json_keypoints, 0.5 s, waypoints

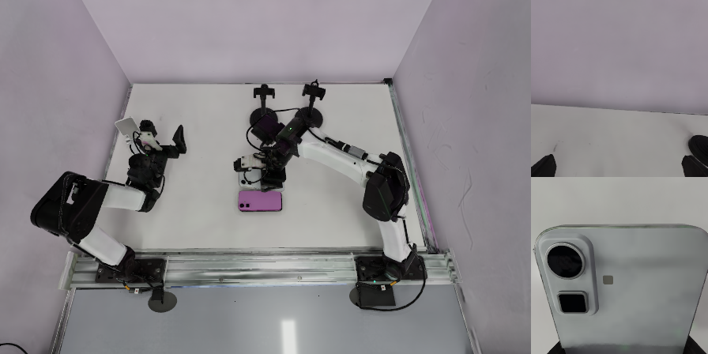R 251 -14 135, -10 35 -93, 99 5 -9, 71. L 408 296 188, 99 -11 4, -12 -99 12, 95. Camera -150 -24 948, 45 1 -89, -1 -100 -1
{"right": {"points": [262.9, -56.3, 246.8, 205.7, -16.8, 138.9, 296.5, -12.1, 131.0]}, "left": {"points": [289.1, 309.4, 183.9, 401.5, 239.3, 195.1, 414.9, 352.4, 181.5]}}

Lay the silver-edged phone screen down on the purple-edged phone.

{"right": {"points": [233.6, -24.4, 224.8, 206.0, -19.0, 105.5, 256.1, -19.6, 104.4]}, "left": {"points": [282.1, 345.0, 146.9, 409.3, 309.5, 130.9, 388.3, 422.4, 125.8]}}
